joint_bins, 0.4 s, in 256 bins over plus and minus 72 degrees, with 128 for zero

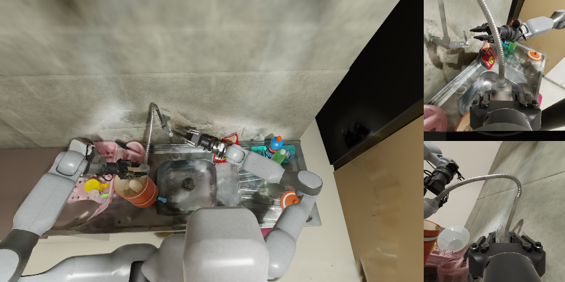R joints 10 48 -60 93 53 25 -6, 564 134 483, 34 93 17, 84 -38 40, 29. L joints 56 32 -16 -104 -84 18 64, 375 282 469, 18 -71 -68, -86 -44 24, 49. Camera 31 -9 1378, 47 -3 -88, -4 -100 1

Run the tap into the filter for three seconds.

128 128 128 128 128 128 128 82 143 127 120 146 135 119 147 102
